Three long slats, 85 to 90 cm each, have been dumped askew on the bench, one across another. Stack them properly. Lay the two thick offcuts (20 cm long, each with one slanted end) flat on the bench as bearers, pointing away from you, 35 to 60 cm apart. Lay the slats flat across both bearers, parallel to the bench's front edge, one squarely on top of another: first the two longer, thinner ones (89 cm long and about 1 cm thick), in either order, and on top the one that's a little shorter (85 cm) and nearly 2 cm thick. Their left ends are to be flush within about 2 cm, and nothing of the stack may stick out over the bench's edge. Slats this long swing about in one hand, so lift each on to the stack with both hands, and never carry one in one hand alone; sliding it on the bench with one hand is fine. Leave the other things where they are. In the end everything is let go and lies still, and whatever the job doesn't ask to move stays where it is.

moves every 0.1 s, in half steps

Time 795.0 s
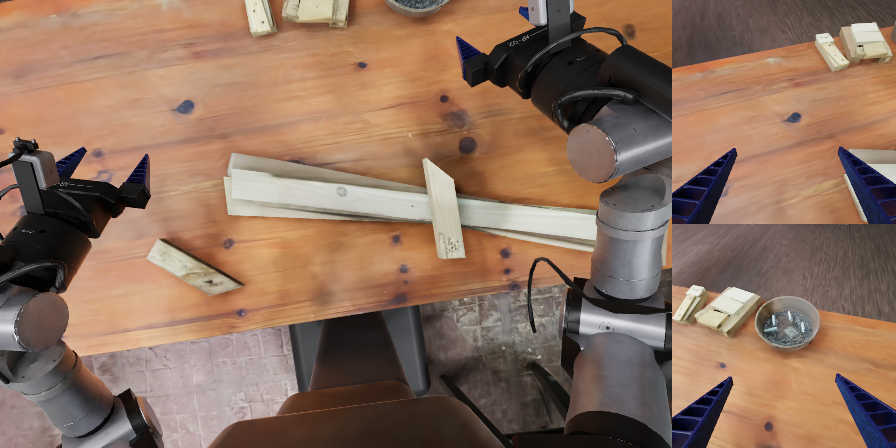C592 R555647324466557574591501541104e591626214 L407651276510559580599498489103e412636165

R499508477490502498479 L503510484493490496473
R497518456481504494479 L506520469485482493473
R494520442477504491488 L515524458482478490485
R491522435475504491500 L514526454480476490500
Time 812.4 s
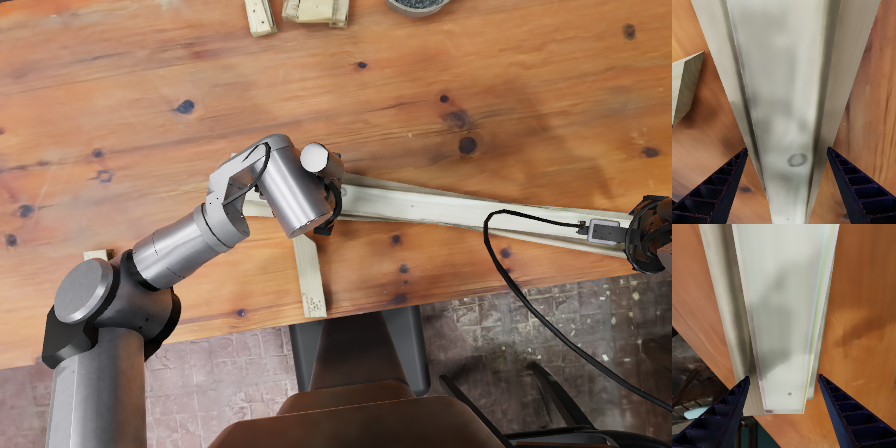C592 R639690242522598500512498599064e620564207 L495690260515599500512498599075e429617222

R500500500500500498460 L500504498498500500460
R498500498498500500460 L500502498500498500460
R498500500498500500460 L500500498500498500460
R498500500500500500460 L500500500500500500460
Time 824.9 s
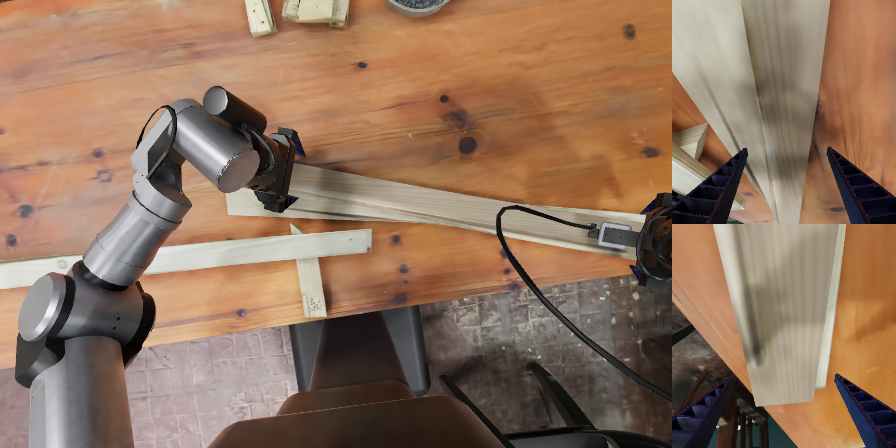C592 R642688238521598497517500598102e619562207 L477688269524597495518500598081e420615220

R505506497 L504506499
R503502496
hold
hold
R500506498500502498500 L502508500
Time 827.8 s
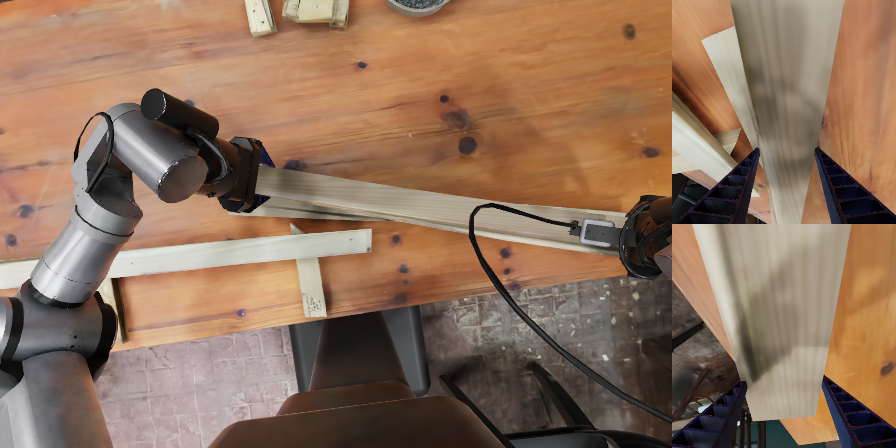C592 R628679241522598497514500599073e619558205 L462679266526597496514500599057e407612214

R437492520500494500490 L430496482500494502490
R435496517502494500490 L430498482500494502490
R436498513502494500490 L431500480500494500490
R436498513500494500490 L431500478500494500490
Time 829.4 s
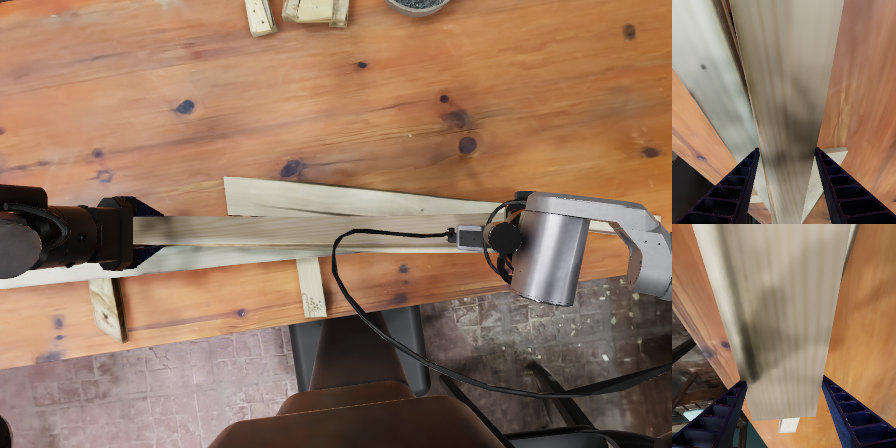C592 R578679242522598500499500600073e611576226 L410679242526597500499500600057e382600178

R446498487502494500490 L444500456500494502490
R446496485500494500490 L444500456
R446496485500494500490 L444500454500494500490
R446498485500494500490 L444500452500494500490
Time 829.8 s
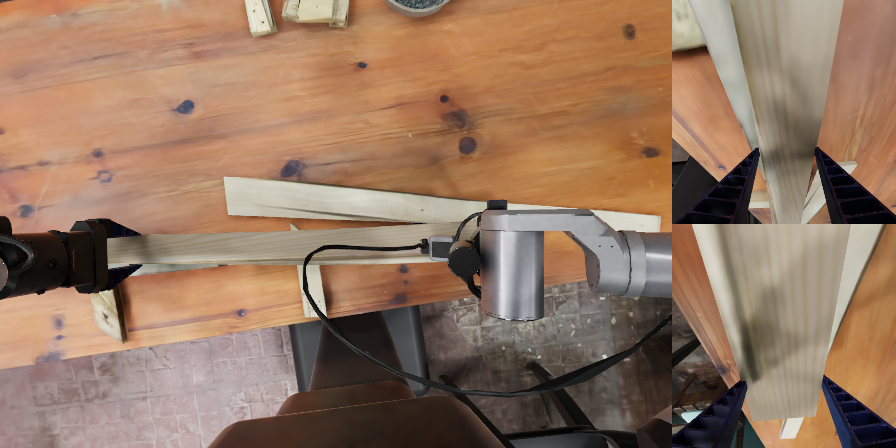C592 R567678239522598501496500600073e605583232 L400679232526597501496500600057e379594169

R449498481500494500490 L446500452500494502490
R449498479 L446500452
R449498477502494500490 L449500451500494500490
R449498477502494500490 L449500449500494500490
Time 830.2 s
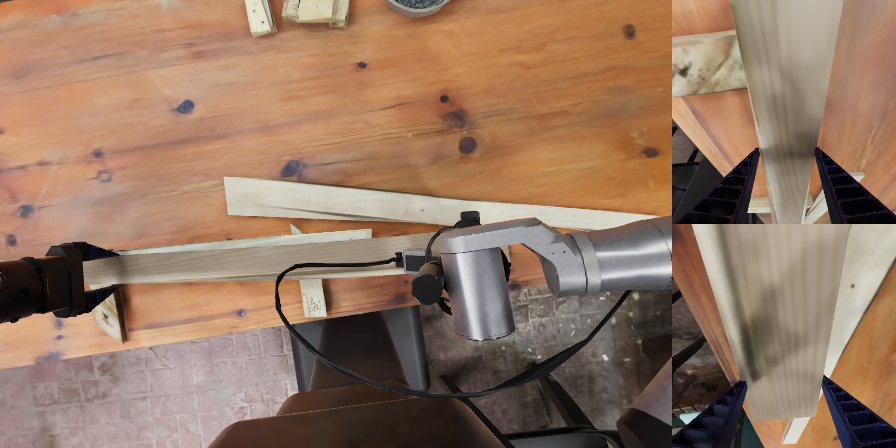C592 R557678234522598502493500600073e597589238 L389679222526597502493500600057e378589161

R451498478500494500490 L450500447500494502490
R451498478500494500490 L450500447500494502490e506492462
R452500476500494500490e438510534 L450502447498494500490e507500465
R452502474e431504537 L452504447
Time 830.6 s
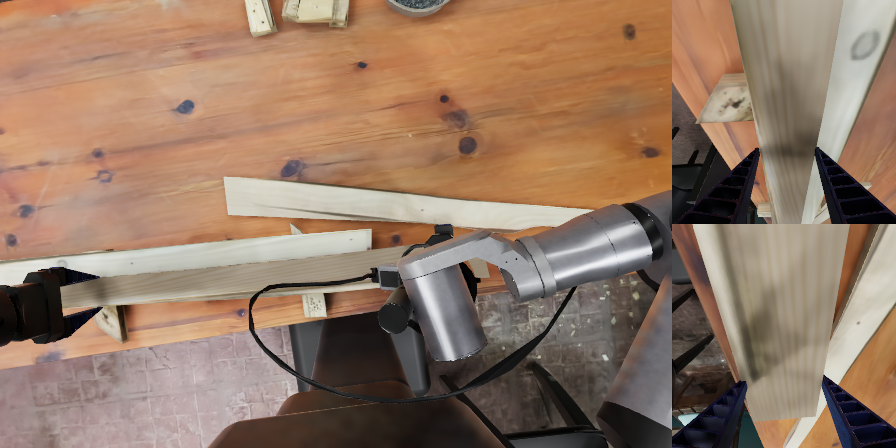C592 R546679229521598502490500599073e586594244 L380679212526597503490500599057e379587153

R454504476502494498490 L451506449500494500490
R454506476500494498490 L454508448500494500490
R474504489e455492519 L472504468
R480506490500496500490e457482520 L477508475
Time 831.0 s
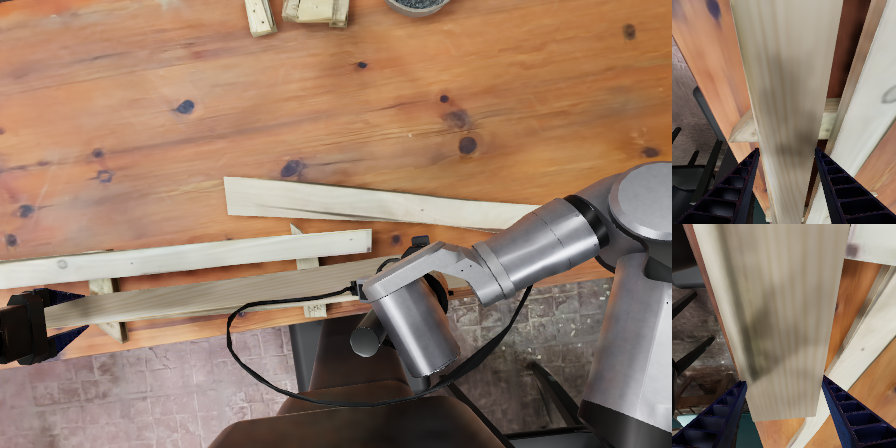C592 R539680225522598502487500599073e575596248 L372681203526597503487500599057e380586149

R476510489 L473512474502496500490
R475512485 L472514468
R487508491 L483508484
R496514497e473484511 L491512494
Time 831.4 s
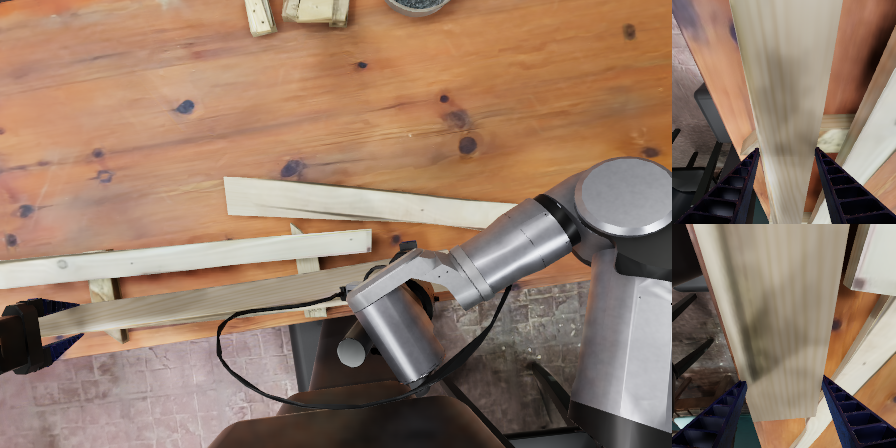C592 R534682222521598503486500599073e569597250 L368683198526597504486500599057e381588147

R500520498502498498490e475482511 L495520497
R500518502 L496520499
R500514500 L496516499
R500512500 L494512499
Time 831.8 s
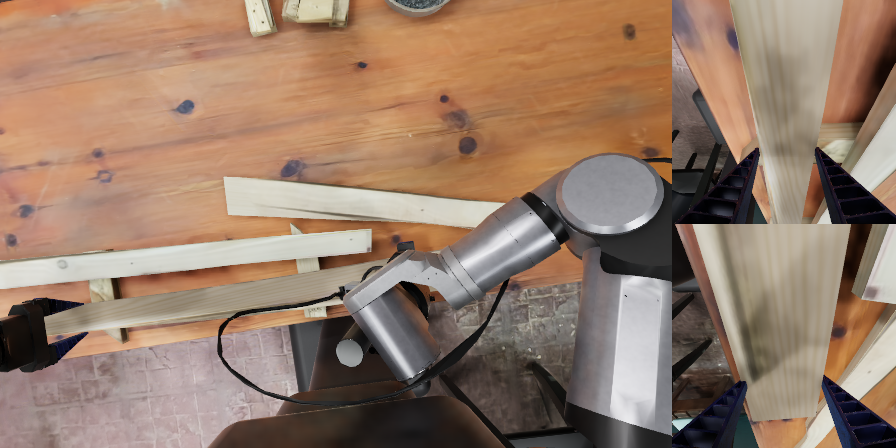C592 R534686222522598504485499599073e565596251 L368687198526597504486500599057e381590148

R500512500 L494512499
R500512500 L494512499
R500512500 L496512499
R500510498 L496510497
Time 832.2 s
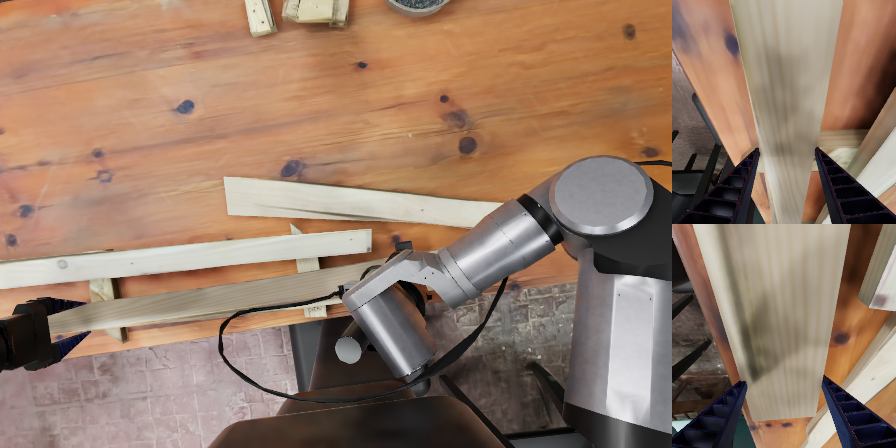C592 R534688222522598504485499599073e565597250 L368689198526597504485500599057e382592149

R502504498 L496504499
L496502499
L496502499
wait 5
R502502500498500500522 L496502499500498502522
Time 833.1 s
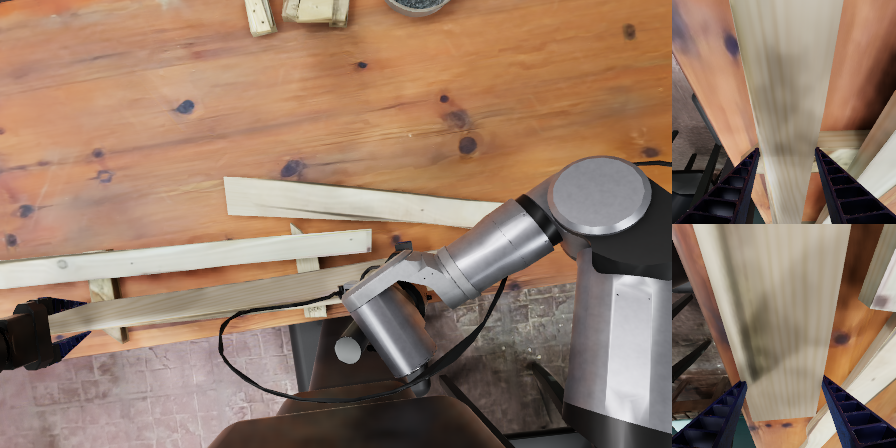C592 R534688222522598504485500599074e565598250 L368689198526597504485500599058e382592149

R502502500498500500522 L496502499500498502522
R502502500500500500518 L498500500500500500518
R498500498
hold
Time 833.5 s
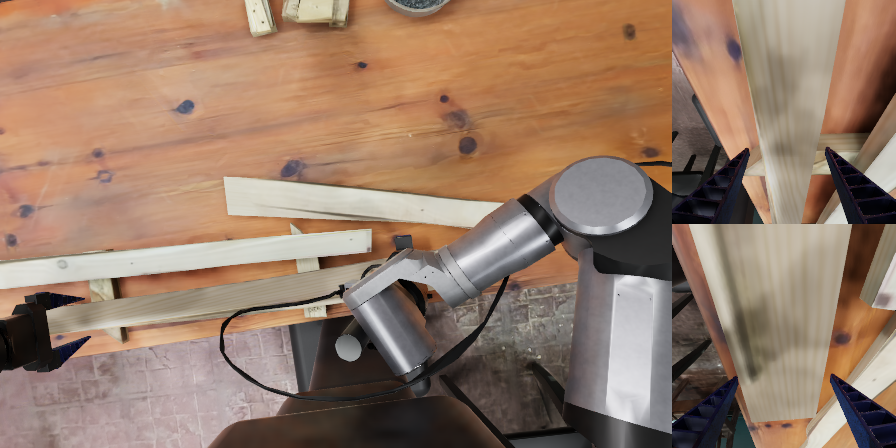C592 R534689222522597504485500599093e566597250 L367689197525597504485500599078e382591149

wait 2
R504478501 L507480504
R507458504 L513460509
R529464518502502500500 L529456520500504502500
R550478526 L543464529
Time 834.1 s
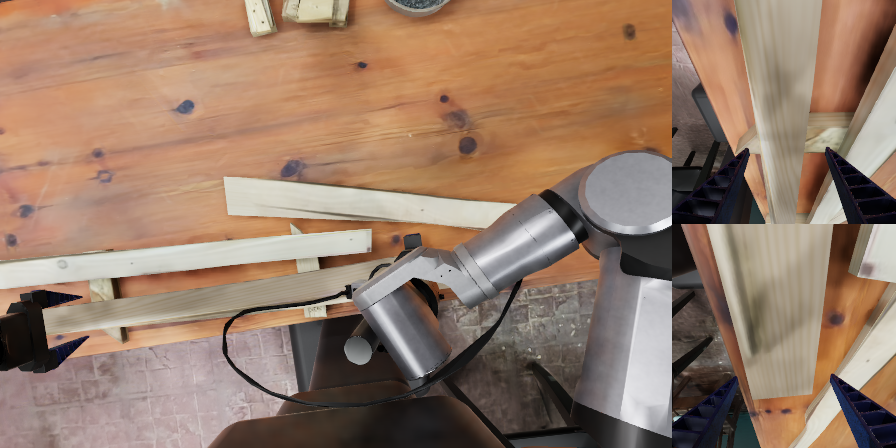C592 R539683224522597503486500599093e571592250 L372682201525597504485500599078e381587148

R560488527500504500483 L552476535500506502520
R562492527500504500483 L554486536499508504520
R564496527502504500490 L558492536502508502511
R564498525500506500500 L558494538502506502500
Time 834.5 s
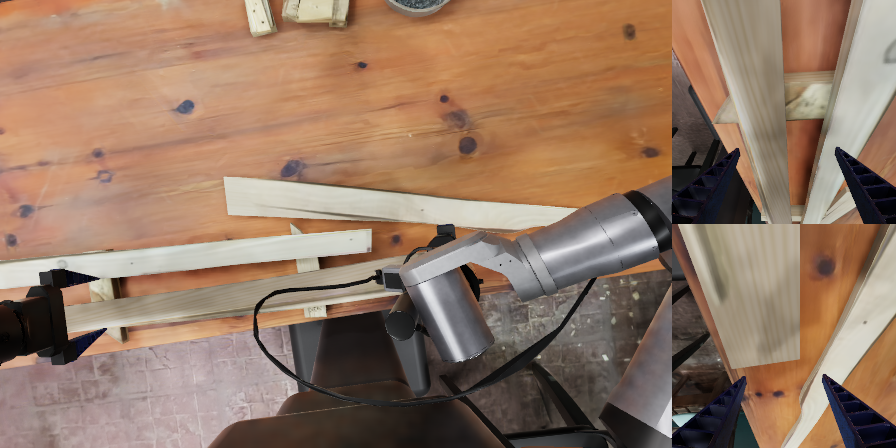C592 R551681230522598503488500599077e586585246 L383680208523597503487500599097e380585149

R565500521 L555496540500506502500
R565500523500504500500e570480457 L557498540502508502500
R565500521500506500500e569482451 L557500540502506502500e497518524
R563500521502506500500 L559500539500506500500e496522528
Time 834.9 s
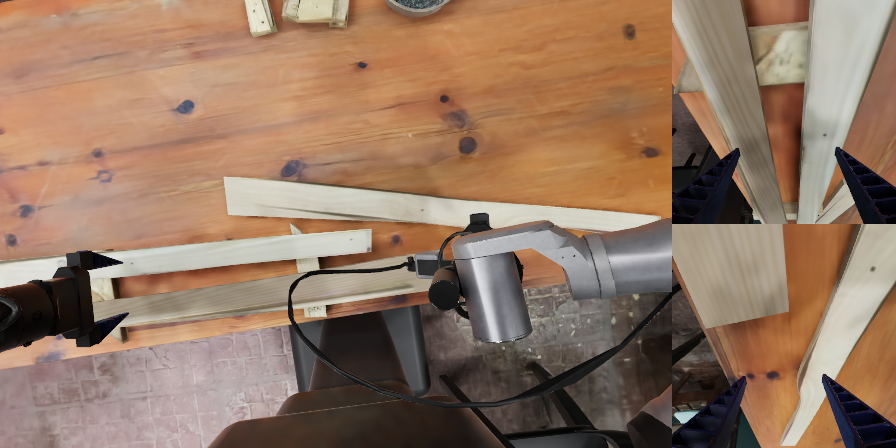C592 R565681234522598502491500600077e600579238 L394680216522598502490500600097e379586154

R565500523502506500500 L559498541502506500500
R567502520 L557498540502506502500
R570502518500506498500 L559498539500508502500
R570500518500506498500 L559498541500508502500
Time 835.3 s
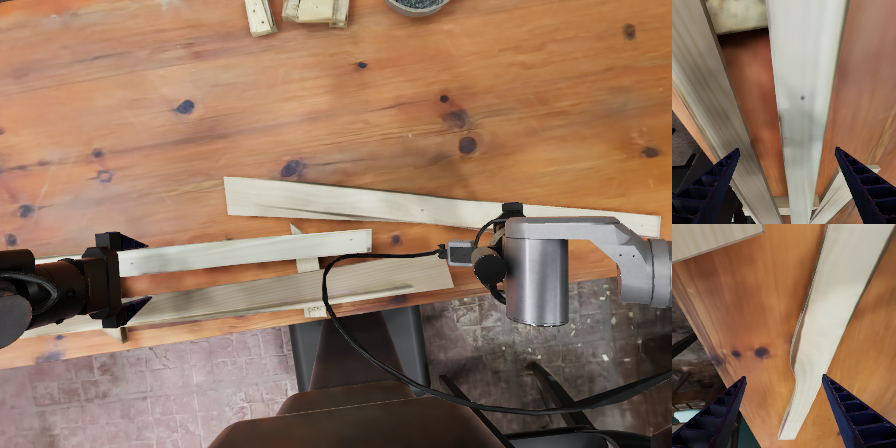C592 R578681239522598502494500600077e609572229 L406679224521598501494500600097e379591162

R570500516 L557498542502506502500
R571500514500506500500e532480451 L557500540502506500500
R571502512500508500500e528482453 L559500539502506500500
R571500514502506500500 L557498540502506502500
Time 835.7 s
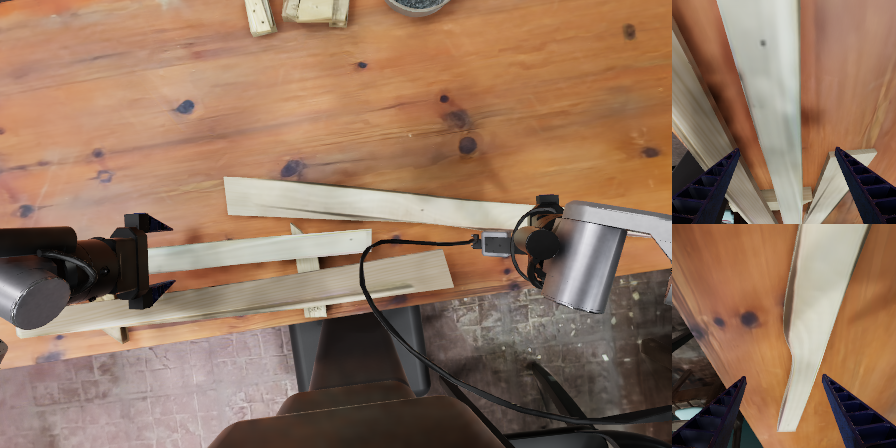C592 R592681241521598501497500600077e615567219 L418680232520598501497500600097e381598171

R571500512500506498500 L557496540500506502500
R572500509500506498500 L557498540500506502500
R572500507500506500500 L557500542
R575500505500506498500 L555500540502504502500
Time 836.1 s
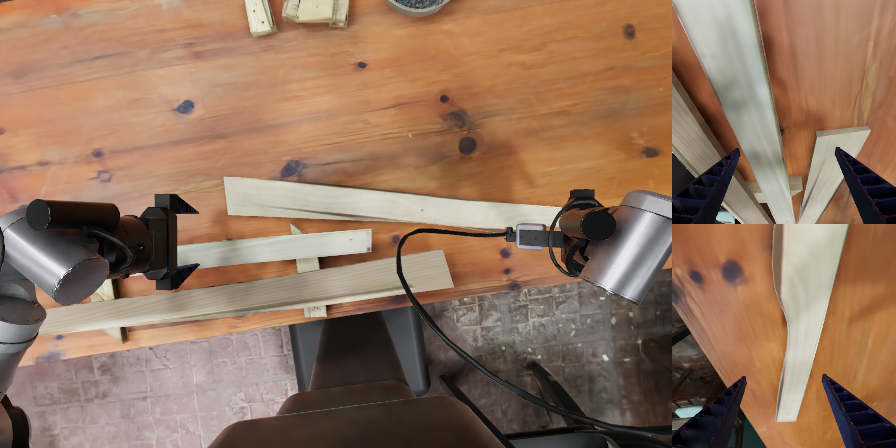C592 R606681243521598500500500600077e618563213 L430679240518598500500500600097e385606182

R575500505500506498500 L553498539502506502500
R573500503 L555498540
R575500503500506498500 L555500542500504502500
R573500501500506498500 L553502539500506502500
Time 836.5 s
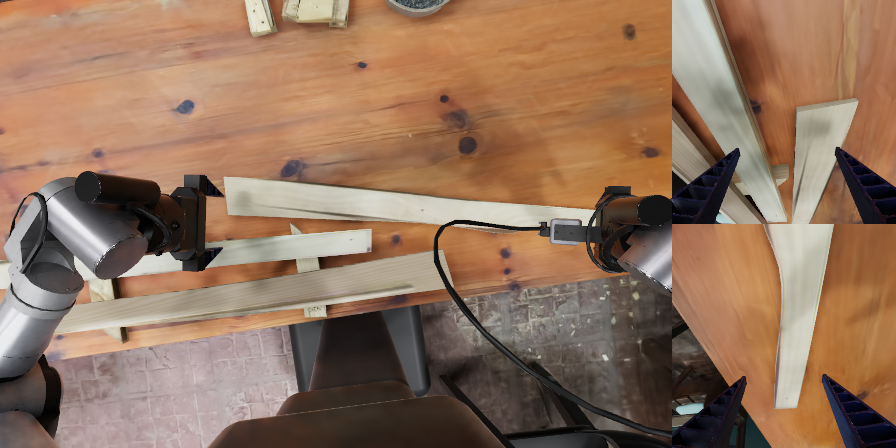C592 R620681244521598500502500600077e619560208 L442679248517598499503500600097e392611194

R574504499500506498500 L553506541502504502500
R574506499500506498500 L551510539501504504500
R547504499 L530506522
R541508500 L523512519
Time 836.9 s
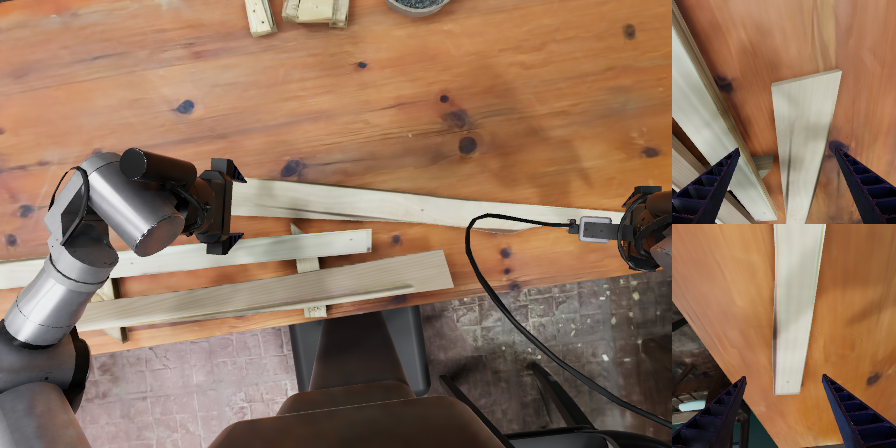C592 R632682244522598499505500600077e619560207 L450681254516599499506500600097e399614202

R541516500500502500500 L524520521
R546514495 L531518521500502500500
R527508497 L516510513e510492520
R516512499500502500500 L507514507e503492513
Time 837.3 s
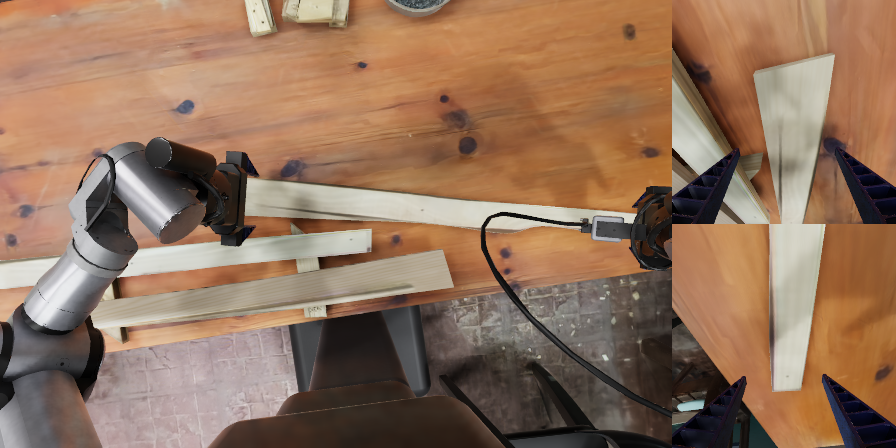C592 R638685244522598499506500600077e619561208 L455684257516599499507500600097e403615206

R512518500 L501520506
R515518497 L505520505
R511514496 L505516505
R509512498 L503512505
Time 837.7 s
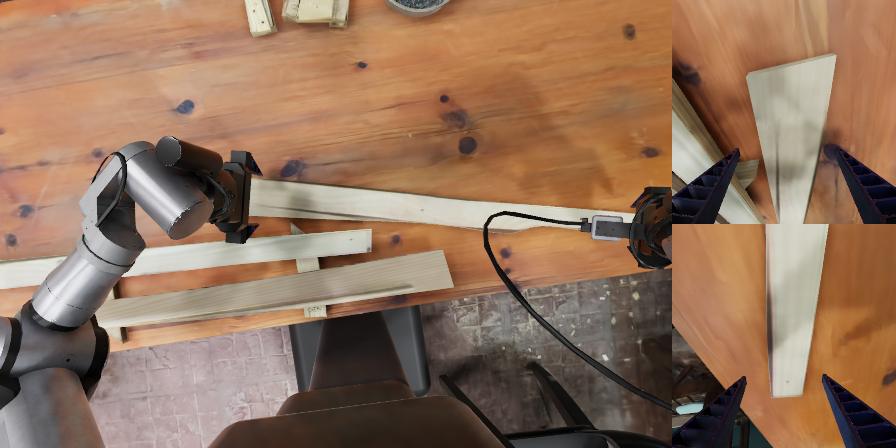C592 R640688244521598499506500600077e619563209 L456688258516599499507500600097e404616207

R510510500 L501512504
R511510498 L503512505
R511510498 L503512505
R507508497500502500500 L501508504500502502500
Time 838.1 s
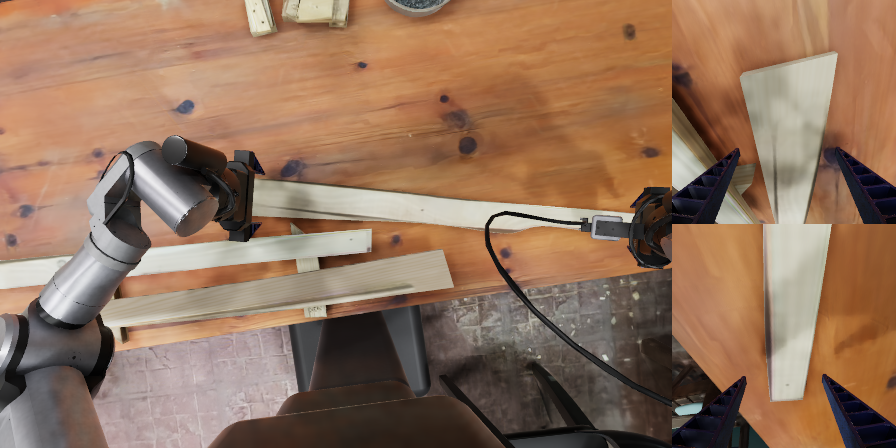C592 R641690244521598499507500600077e619565210 L457690259516599499507500600097e405617207

R504504499 L499504504
R504502499
hold
hold
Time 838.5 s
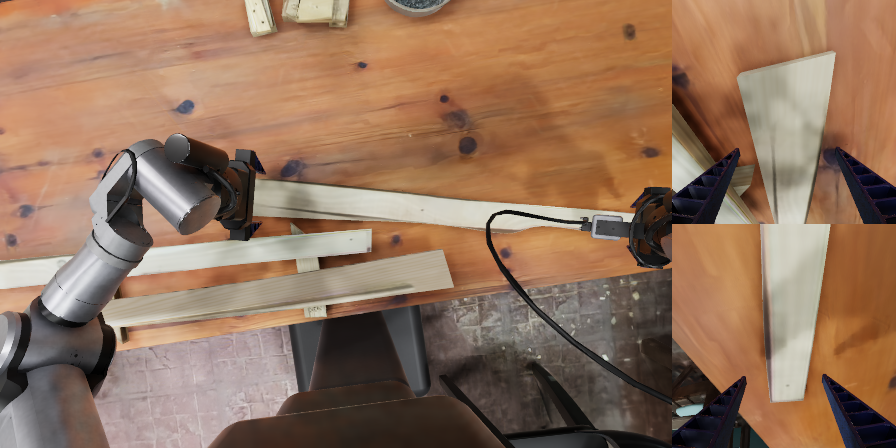C592 R641691244521598499507500600077e619565210 L457690259515599499507500600097e406617208

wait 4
R498508502 L498510500
R495514503 L496516499
R495512503 L496516497
R500510502 L496514497
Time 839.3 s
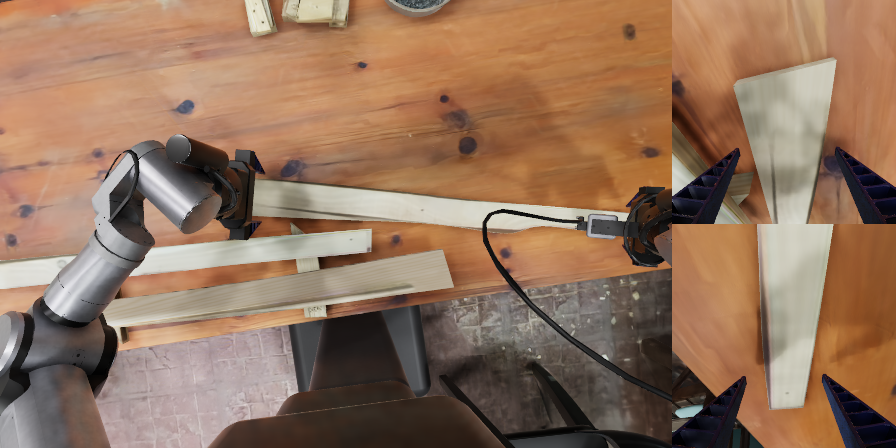C592 R640693245521598499507500600077e619567212 L456693259515599499508500600097e406617207

R502510502 L498514498
R502510500 L500514498
R502510500 L500514498
R502510500 L500514500
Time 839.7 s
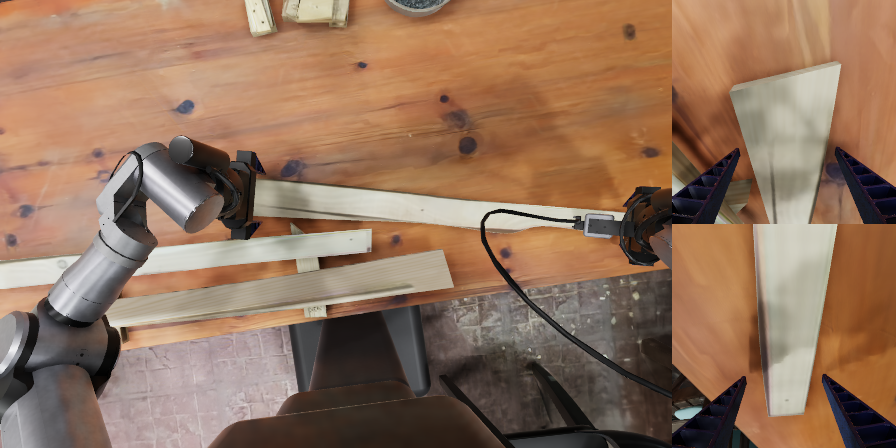C592 R641695245521598499507500600077e618568213 L456695259515599499508500600097e406618207

R502506500500500498460e503510495 L500508498500498498460
R502502500500500498460e504508493 L500502498500498498460
R498500502500500500460 L500500500500500500460
R498498502500500500460 L500500500500500500460
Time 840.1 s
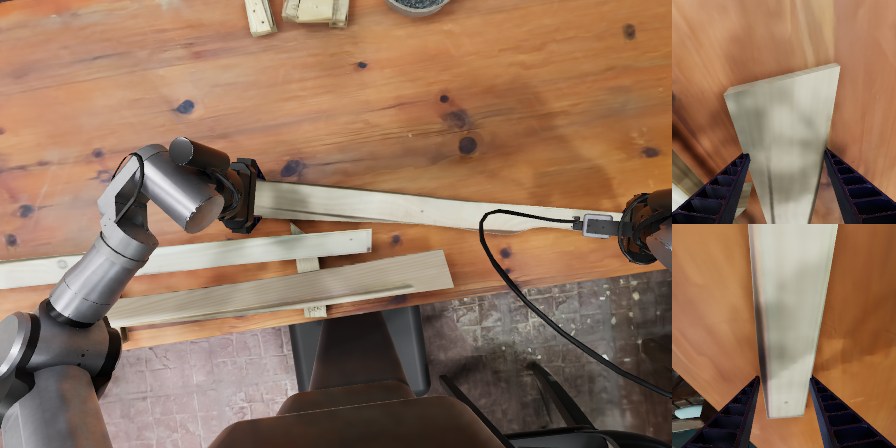C592 R641696244522598499507500600050e619570212 L456696259515599499507500600074e406618207

R498498502500500500460 L500500500500500500460
R498498502500500500460 L500500500500500500460
hold
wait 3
R498478500 L500476500
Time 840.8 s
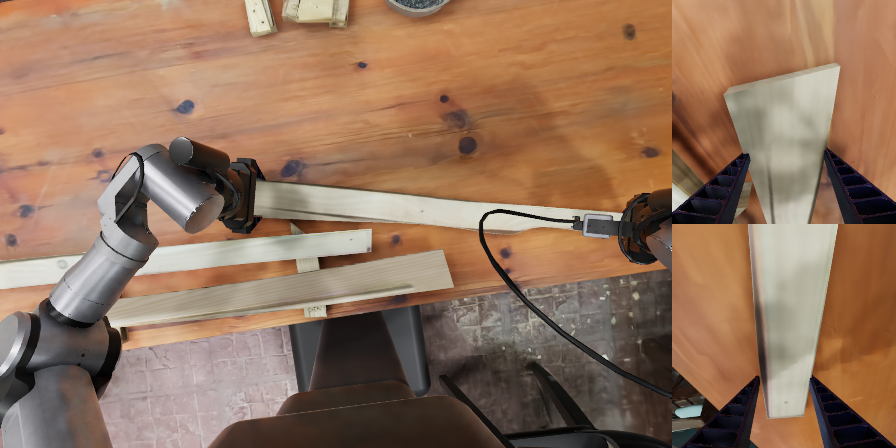C592 R641695244522598498507500600050e619568211 L456695259515599499507500600074e406618207

R500454500 L500454500
R501438506 L503434505
R499432506 L502430502
R476448505502498500490 L478444496500498498490
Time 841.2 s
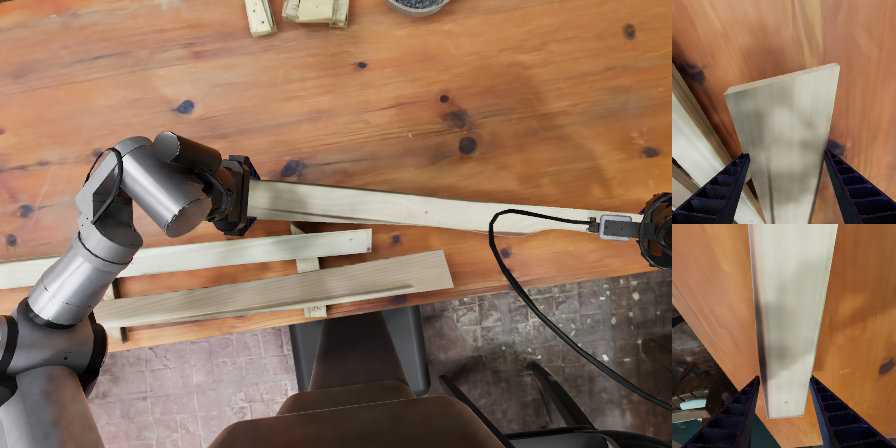C592 R640683244522597498507500600050e619561207 L455683258515599499507500600074e403614207

R454464505 L456460487
R440480502500496502490 L439480477500496500490
R438488504500496500490 L439488477
R437494499500496500490 L438494475500496500490
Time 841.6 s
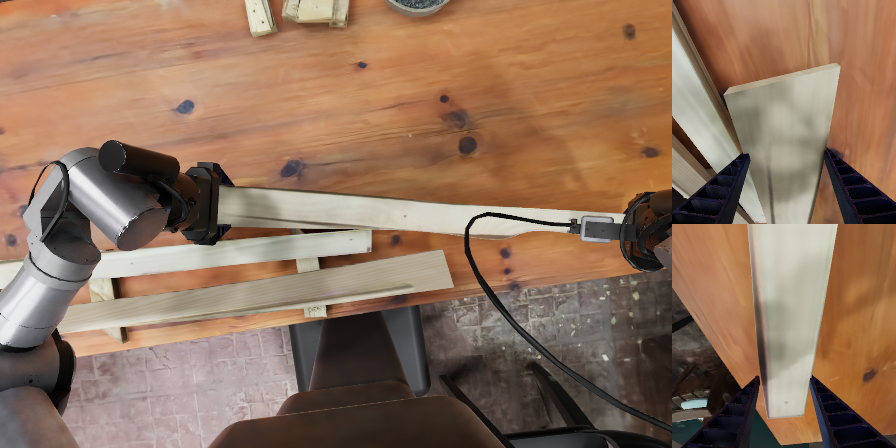C592 R628679244522598499505500600050e619558206 L443679254515599499505500600074e395610201

R437496499502494500490 L438496475
R437498499 L438498475500496500490
R436498501500494500490 L436500473500494500490
R436498501 L437500471
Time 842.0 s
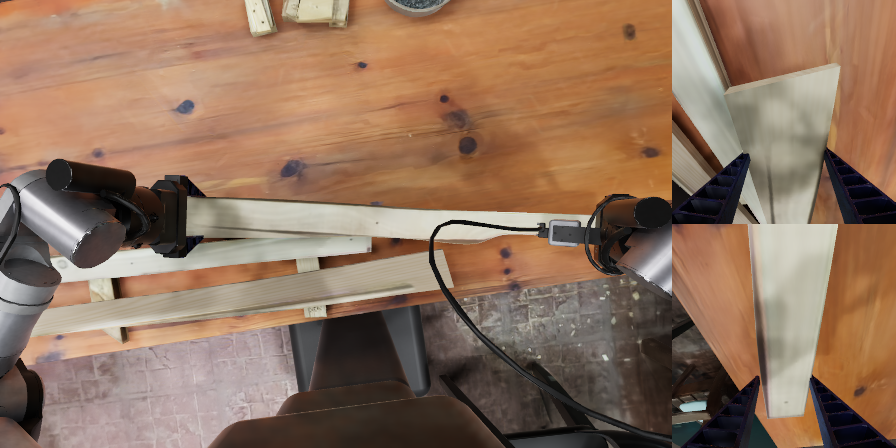C592 R615678244522597500502500600050e619560208 L430679249515599500502500600074e388605192

R437500499500496500490 L436500473500496500490
R437500497500496500490 L438500473500496500490
R438500495500496500490 L439500471500496500490
R438500493502494502490 L439500469500496500490
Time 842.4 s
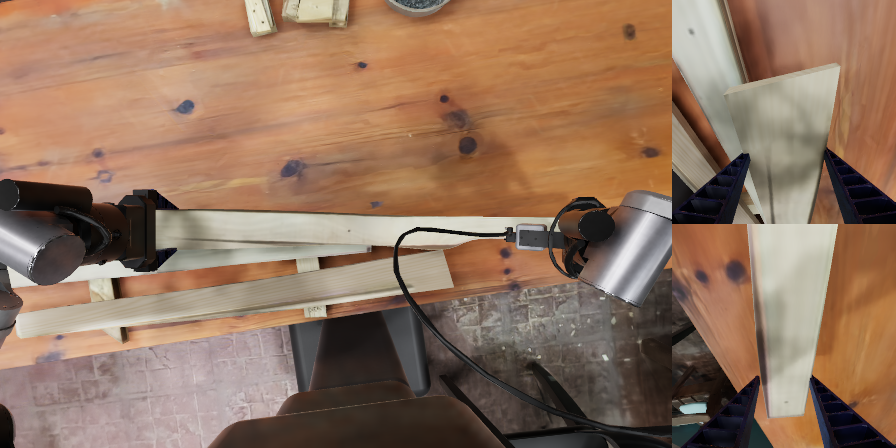C592 R602678242522597500500500600050e618564213 L417679243515599500500500600074e383600182

R438498493 L439500469500496500490
R438498493500494500490 L440500465500496500490
R438500495 L438500465500494500490
R438500492500496500490 L440500465
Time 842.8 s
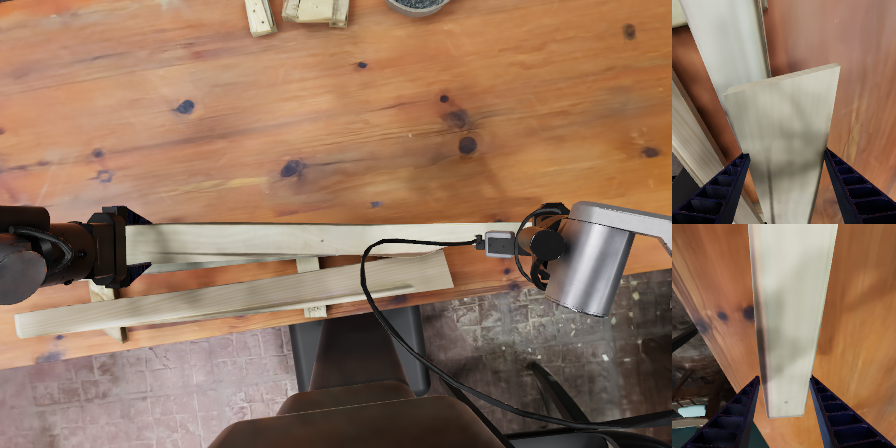C592 R590678240522597501497500600050e615569219 L404679236515599501497500600074e379594174

R439500490502496500490e489540526 L440500465500496500490
R439500488502496500490e487544526 L440500463e494480460
R440500486500494502490 L441500461500496500490e496482460
R441500488 L443500460500494500490
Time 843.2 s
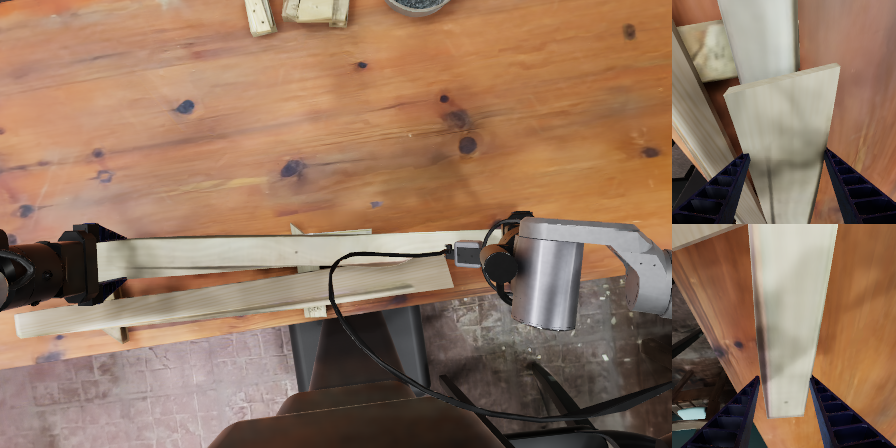C592 R577678237522597502495499600050e612577225 L392679228516599501495500600074e378589166

R440500486 L441500459
R440500484500496500490 L441500459500496500490
R442500484 L443500460500494500490
R442500484500494500490 L443500458
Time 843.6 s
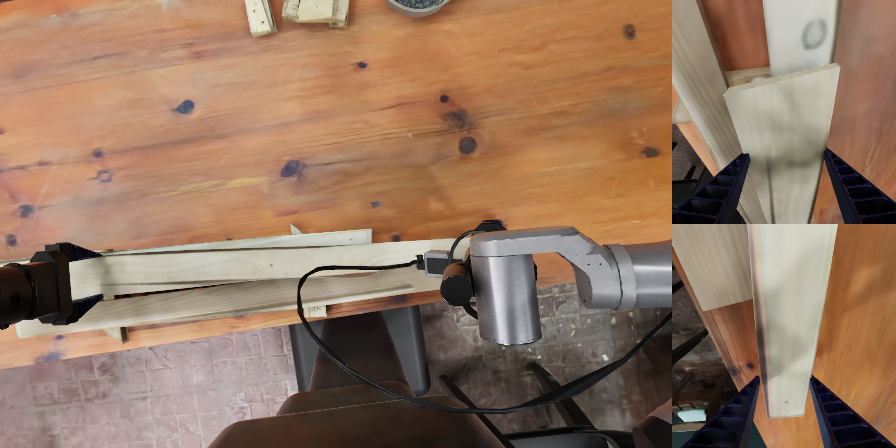C592 R565678234523597502493499600050e604585233 L381679220516599502492499600074e378584160

R442500482 L443500458
R443500480500496502490 L443500458500496500490
R443500480502496500490 L444500456500494500490
R443500478502494500490 L446500456
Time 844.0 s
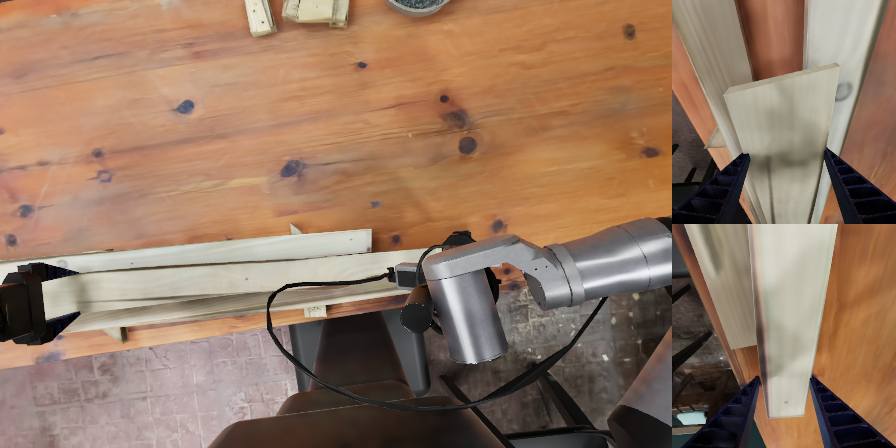C592 R553678229522597503490499600051e593593240 L369679212516599503490499600074e378582156

R445502479e431514539 L446502454
R445504479e426504542 L446504452498494500490
R446506483500496500490 L448506455500494500490
R469504492 L471504474
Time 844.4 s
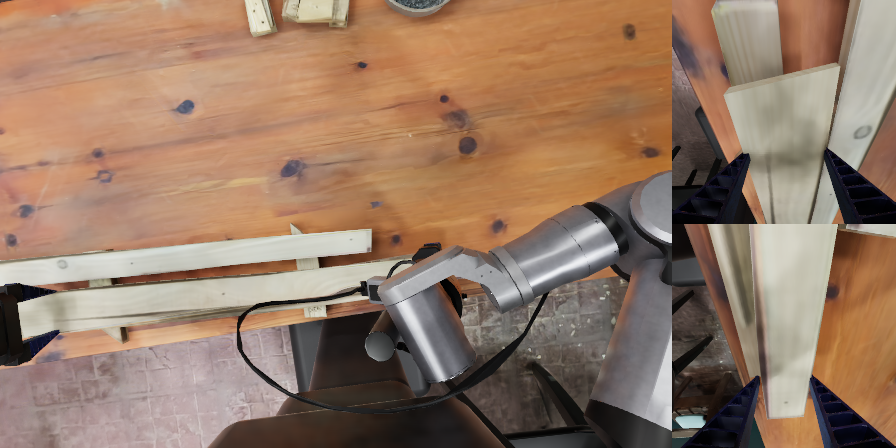C592 R543679225521598504488499599050e580597246 L359680203515599503488499599074e379583153

R475508491500498498490 L474508476
R472512488e442490523 L470510476
R470512488500498500490e442478525 L471510474500496500490
R484506499 L484504489
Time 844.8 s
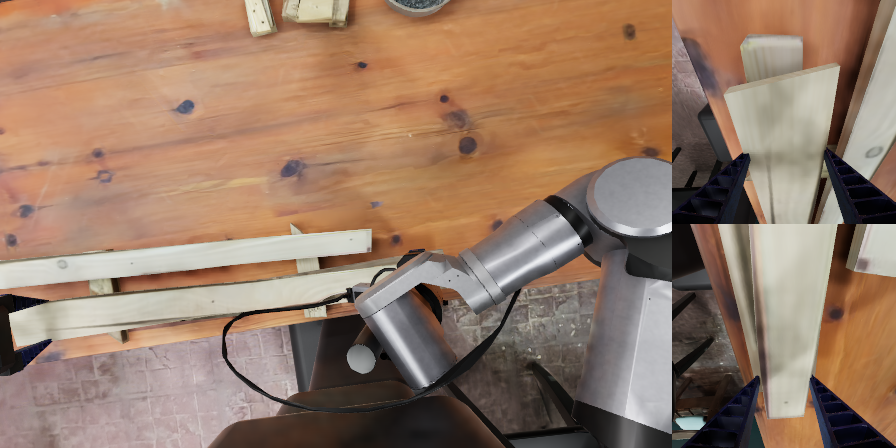C592 R537680222521598504487499599050e571596250 L354682198515599503487499599074e379585152

R490512498 L489510492
R493518496e474492509 L491516492
R493518496e471488510 L491516492
R494512501 L493512496
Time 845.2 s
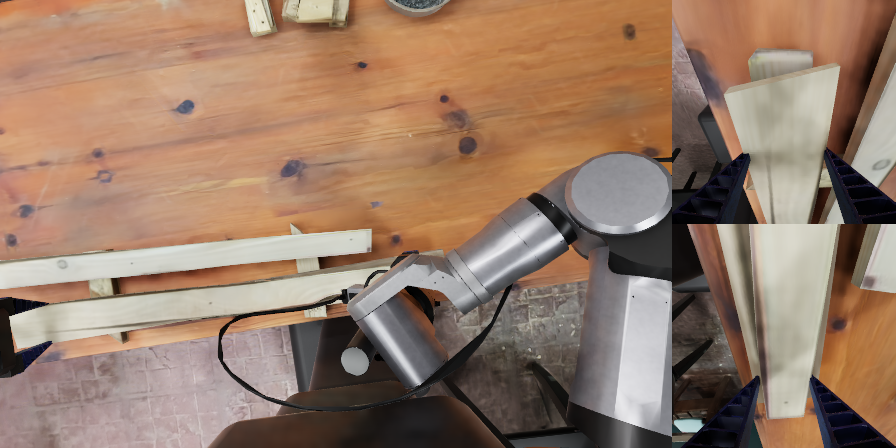C592 R535683221521598504486499599050e566595251 L352685196515599503486499599074e379587153

R496512499 L495510497
R496512499500498498490 L495508497
R494512499 L495508495
R496512497 L495510495
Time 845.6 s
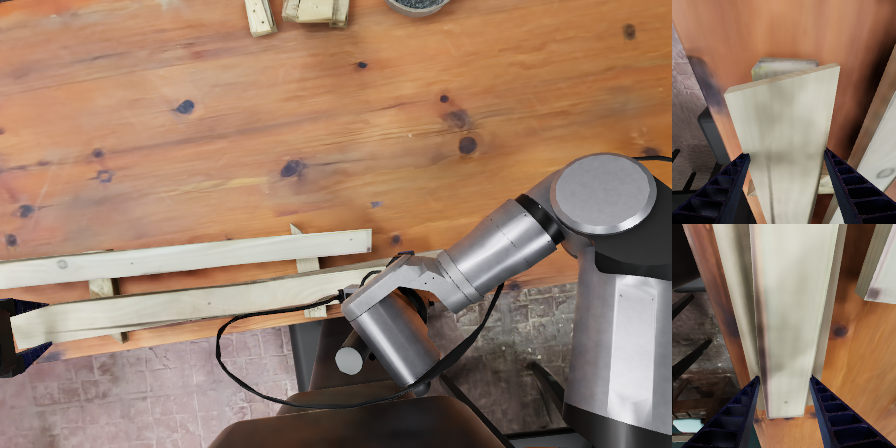C592 R534685221522597505485499599050e564596251 L351687195515599503486499599074e380588153

R498510498e489494502 L496508497
R500506500e493492505
hold
hold
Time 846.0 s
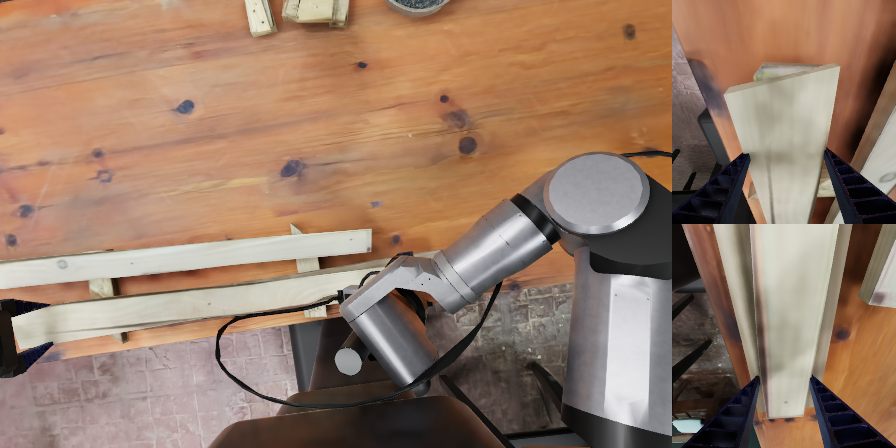C592 R533686221522597505485499599050e563596251 L350687195515599503486499599074e380589153

hold
R500502500500500500522 L500500502500498500522
R500502500500500500522 L500500502500498500522
R500502500500500500518 L500500500500500500518
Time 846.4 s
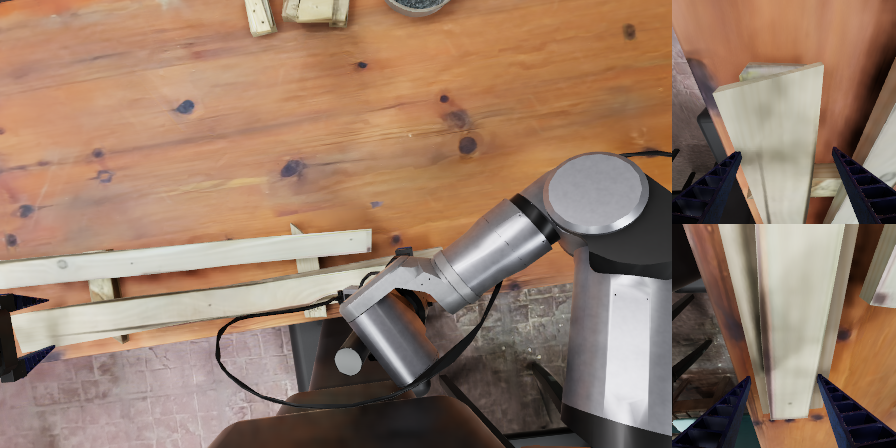C592 R533686220522597504485499599069e563596251 L350687195515599503485499599093e380589154

hold
hold
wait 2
R491480504499500504500 L500492500
R483462505 L500484502
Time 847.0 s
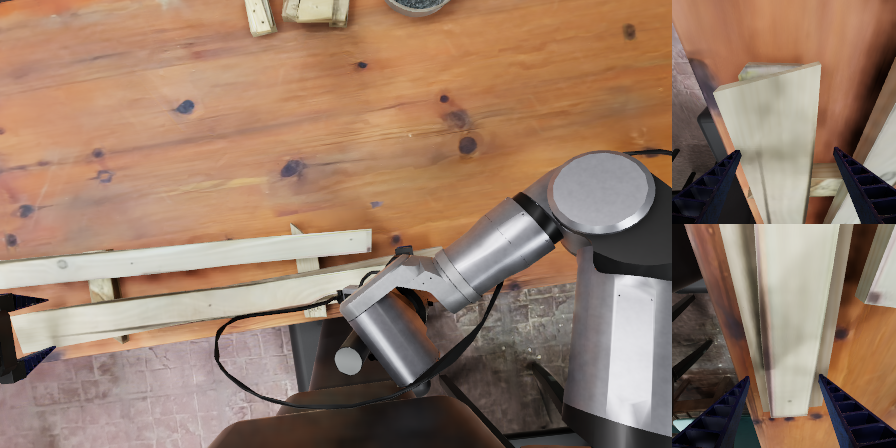C592 R533684221521598504485499599070e563594252 L350686195515599503485499599094e380589153

R457462510500500512500 L498474508
R438472512498502518500 L500470512500500502500
R434480513498502520500 L498474520499502504488
R432488515498502520500 L497480526499502504488
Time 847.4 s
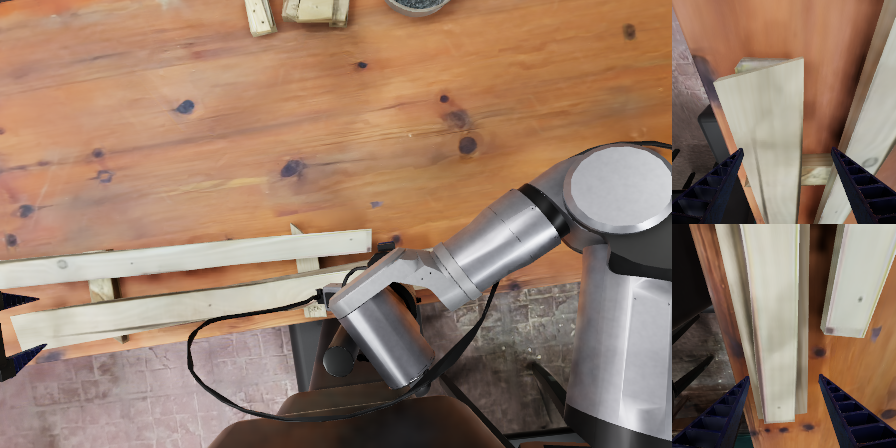C592 R521679223509600502486499599070e562591253 L350681198514599503485499599087e379585154

R432494515498502520500 L496484532499502504493
R432496515498502520500 L496488532499504504500
R432496515496502520500 L495492534499502506500
R432498513496502520500 L495494534499502506500
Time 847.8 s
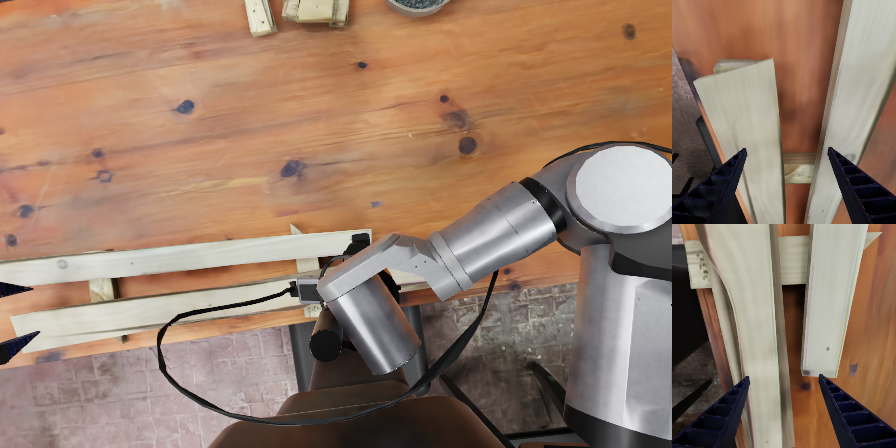C592 R506678226495600501487499599070e562591253 L348679205510599502486499599083e378585158

R430498512498502520500 L497496534
R430498512498502522500 L495498534499502504500
R432498513496502522500 L493500533499500506500
R434498513496502520500 L495500534499502506500
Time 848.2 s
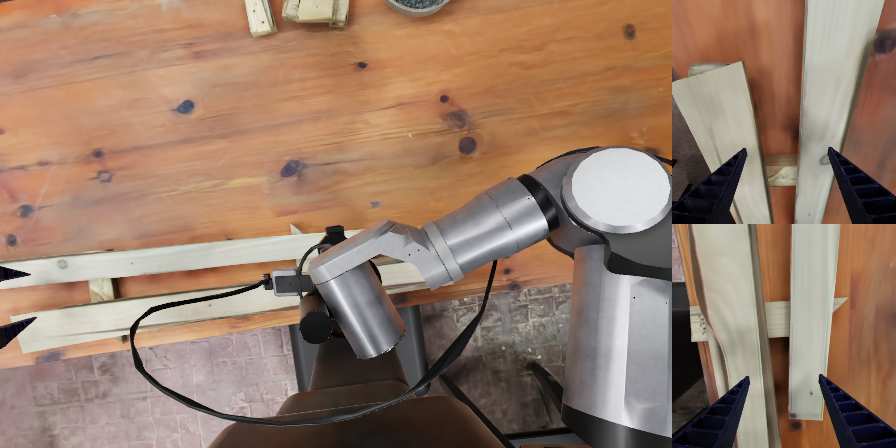C592 R492678229480598499488499599070e561593252 L347679211506600501488500599083e378586163

R432498513498502520500 L495502534
R432500513498502520500 L495502534499502504500
R462500507498502510500e497522493 L496502520
R466500505498502510500e497522493 L498502518500500502500
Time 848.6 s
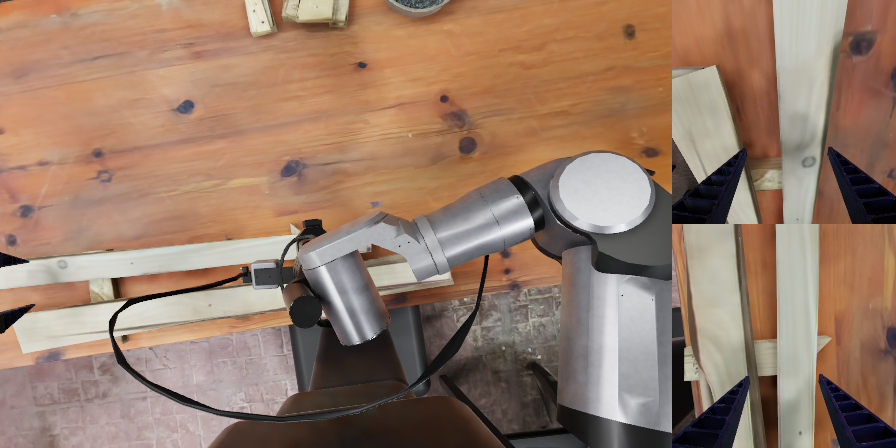C592 R481678231469595498489499599070e560596251 L346679217504600501489500599083e378588167

R458502506498500512500 L496506518499500504500
R460502508498500512500 L498504520
R476500505498502508500 L498502512
R483504503497502505500 L498504508
